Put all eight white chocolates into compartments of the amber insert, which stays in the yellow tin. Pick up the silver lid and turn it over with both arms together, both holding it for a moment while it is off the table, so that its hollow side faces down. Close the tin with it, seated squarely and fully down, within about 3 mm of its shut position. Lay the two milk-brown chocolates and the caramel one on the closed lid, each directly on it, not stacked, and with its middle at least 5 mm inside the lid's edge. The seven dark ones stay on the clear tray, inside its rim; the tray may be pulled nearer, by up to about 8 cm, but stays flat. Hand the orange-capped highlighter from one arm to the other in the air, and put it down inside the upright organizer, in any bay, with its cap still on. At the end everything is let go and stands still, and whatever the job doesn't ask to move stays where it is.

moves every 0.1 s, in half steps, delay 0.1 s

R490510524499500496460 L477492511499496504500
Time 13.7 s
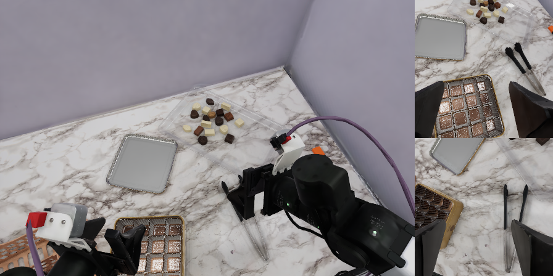C558 R524635309444553563583536543086 L463623288526533591595477481087

R482520547499498489460 L455484521497490508500
R473528573499498485465 L432472532497486509500
R471514594503498484493 L423456540498486512500
R467486599511496491495 L430446538502490513500
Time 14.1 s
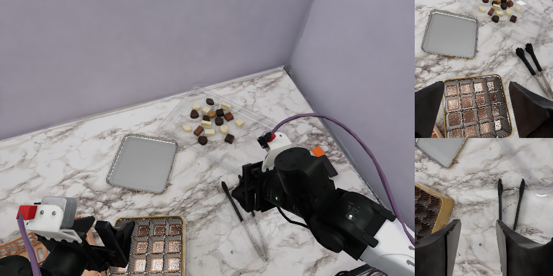C558 R523644313449563559586532540043 L456624290518537591597478489087

R465476604515494492500 L431448536501492515500
R469480606513494492500 L434452535499492515500
R471488604512494489500 L434454535497492514500
R476494604510494489500 L431454536499490515500
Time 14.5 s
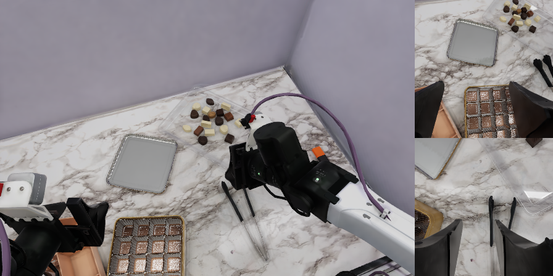C558 R520647324453567558588526541041 L445619296510538592599483497087

R478496602509492486500 L429454535499492516500
R481496601508492488500 L429454535499492516500
R487500601507494485500 L427452537499490516500
R495506597503494484500 L429452537499490516500
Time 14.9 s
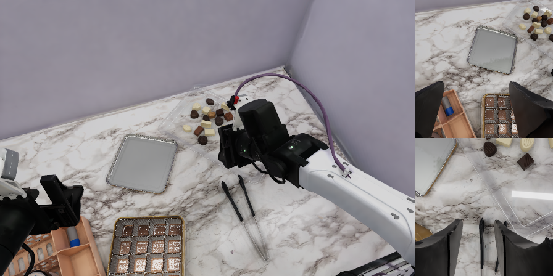C558 R516651340457570557589519542041 L432614302499541591599490506087

R499510592502494482500 L430456533497490514500
R502512596500494481500 L435458529497490514500
R505514592500494481500 L441462525497490514500
R508514591497494482500 L449466521498492512500
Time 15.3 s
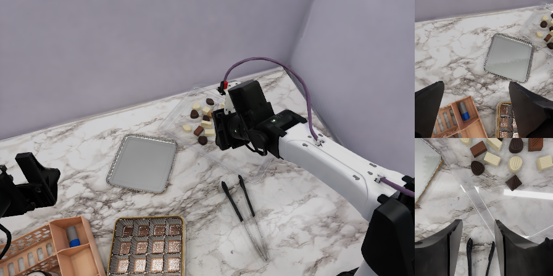C558 R515655354462574555589513543041 L421610308491543590599495512087

R513516589496494482500 L465470516501496511500
R516518590496494482500 L477476507501498509500
R518518584496494482500 L489480503502498507500
R519532570494494481500 L493478502503500505500
